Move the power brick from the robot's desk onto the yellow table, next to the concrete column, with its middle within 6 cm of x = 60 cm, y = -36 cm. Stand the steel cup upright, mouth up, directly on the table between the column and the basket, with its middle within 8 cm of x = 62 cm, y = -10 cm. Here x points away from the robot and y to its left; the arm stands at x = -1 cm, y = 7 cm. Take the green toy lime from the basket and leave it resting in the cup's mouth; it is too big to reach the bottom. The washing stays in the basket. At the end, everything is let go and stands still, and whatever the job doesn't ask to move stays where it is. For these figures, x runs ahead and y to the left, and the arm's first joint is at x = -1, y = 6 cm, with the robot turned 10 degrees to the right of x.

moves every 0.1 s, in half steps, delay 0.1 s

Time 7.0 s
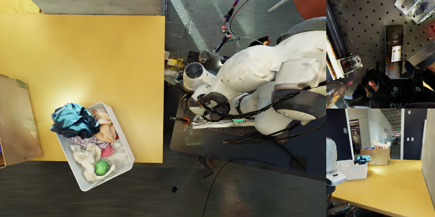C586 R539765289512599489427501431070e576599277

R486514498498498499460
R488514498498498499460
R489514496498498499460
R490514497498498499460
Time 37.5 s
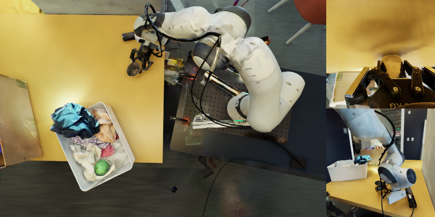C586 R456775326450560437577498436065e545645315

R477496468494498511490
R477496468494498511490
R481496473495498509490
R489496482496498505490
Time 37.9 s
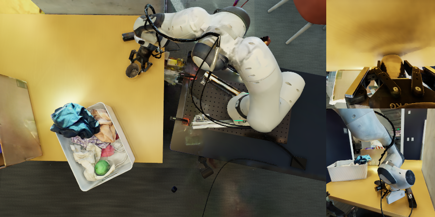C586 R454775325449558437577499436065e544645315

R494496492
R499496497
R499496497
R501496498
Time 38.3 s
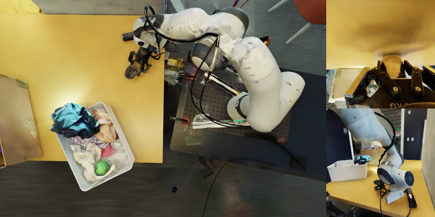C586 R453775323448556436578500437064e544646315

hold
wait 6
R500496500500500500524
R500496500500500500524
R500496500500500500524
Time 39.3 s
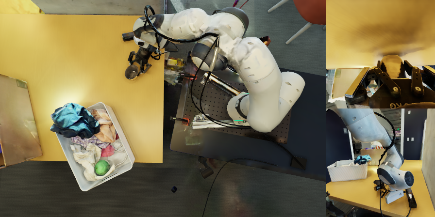C586 R453775322448556435578499437067e544646315

R501498503502500501517
R501498503502500501508
hold
hold
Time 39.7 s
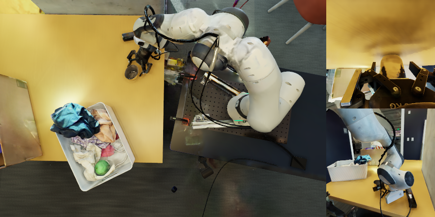C586 R453775322448556435578500437088e544646315

hold
hold
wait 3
R511486512
R522470524
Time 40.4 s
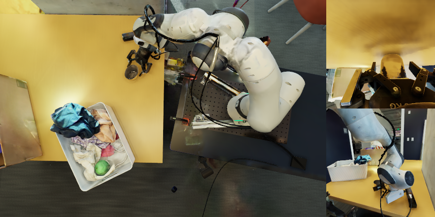C586 R453775323448556435578500437088e544646315

R531444535
R540422538
R542396526498496499500
R542378513499494497500
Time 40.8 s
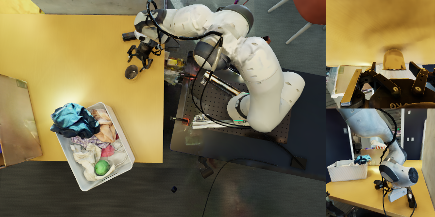C586 R454768328446556437577502437088e546641314

R524382464506486500500
R509394419513476504500
R499420391517472505500
R495446383521470507500
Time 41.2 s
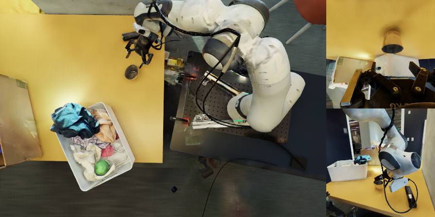C586 R455751326448556435581508441088e551630310

R494466391523472505500
R501482423520480504500
R501482431518480503500
R500480433519480506500
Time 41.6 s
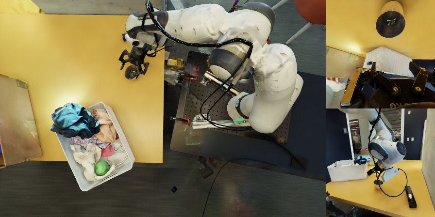C586 R451744310453559434587516453088e552623302

R496474427521478507500
R496478438519482506500
R493476435519480506500
R492474431521478507500e518472476
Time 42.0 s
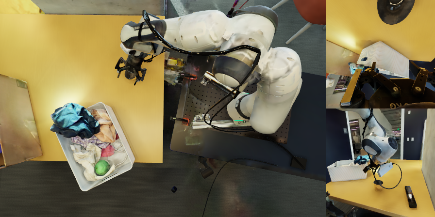C586 R448740299456561434590523462088e552619297

R490472426523476507500e519472474
R494478439519480506500
R492476439518480508500
R492476439520480509500
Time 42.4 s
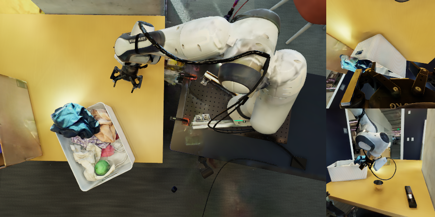C586 R445735288460565435592530474088e554616293

R489474429522478509500
R491478441519482506500
R489478436521480507500
R487480433522480509500
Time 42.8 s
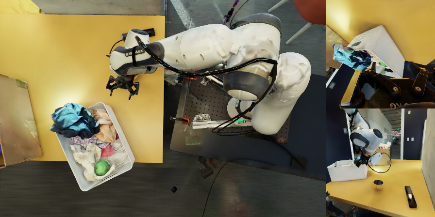C586 R443731277463568436592536485088e554614288

R484480426522478509500
R488484439518482508500e508490488
R486484437520480509500e506492489
R484484436520480509500
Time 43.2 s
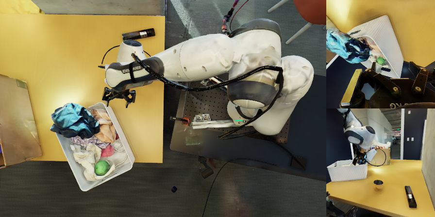C586 R440728265466571438591541498088e555612284

R482482431522478509500
R483484447518482508500
R477486438518482510500
R473486433520482510500
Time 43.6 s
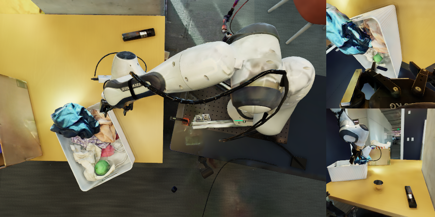C586 R438726254470575441589545511088e555611280

R467486425522480511500
R469488438518484510500e486510491
R467490433518484510500e483512493
R463494432518482510500
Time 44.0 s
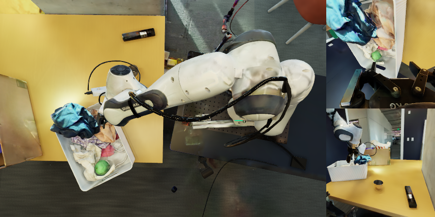C586 R436725243472578445584548525088e554611276

R459498424517480512500
R457500438514484509500
R455504431513484511500
R452506426515484511500
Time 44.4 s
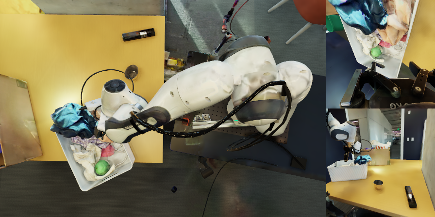C586 R435724232474582448578550539088e553612273

R451508417517482512500
R455508431515486511500
R451514430515486511500
R448520431515486511500e454544479
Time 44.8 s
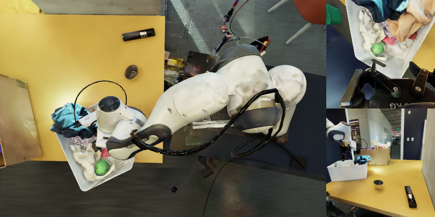C586 R432724220475584452570550551088e550614269

R444526424517484512500e450550474
R448524438512488508500
R446538439510490509500
R444552445510492509500
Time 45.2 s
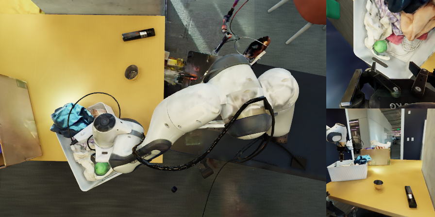C586 R429727209475587457562548561088e546618265

R440566443510492509500
R445558453508496507500
R444562457505498506500
R445562468505500506500
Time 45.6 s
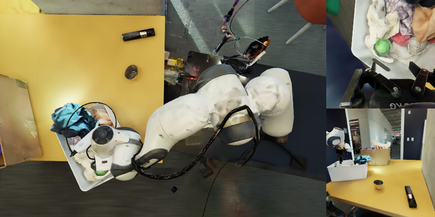C586 R426734201475588459557547567088e540625260

R448560473503500505500
R450558478
R454548481503502505500
R457540484
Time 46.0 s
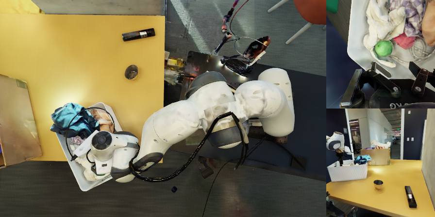C586 R423742197476588460555547570088e536631257

R461532485
R464526487
R466524489
R467524492501504503500
